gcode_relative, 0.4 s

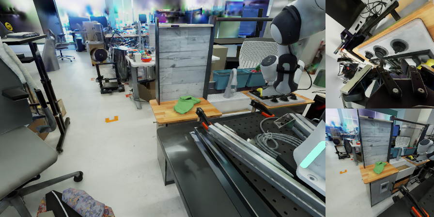R 611 -550 74, 21 -69 -69, 70 60 -38, 42. Camera -139 415 497, 85 -22 -49, -25 -97 0

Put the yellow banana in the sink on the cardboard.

G91 G1 X0.3 Y0.3 Z-0.9 A0.0 B0.0 C0.0 S42.1
